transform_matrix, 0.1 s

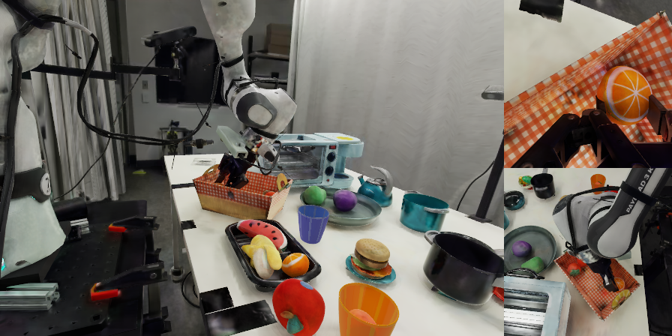R 414 256 69, -47 30 -83, -14 90 40, 44. Camera 216 -486 349, 36 89 -27, 93 -36 5
matrix: -0.870 -0.141 -0.473 0.414 -0.308 0.904 0.297 0.256 0.386 0.403 -0.830 0.069; gripper: 0.044

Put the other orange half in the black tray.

matrix: -0.869 -0.137 -0.476 0.416 -0.306 0.904 0.299 0.250 0.389 0.405 -0.827 0.122; gripper: 0.004
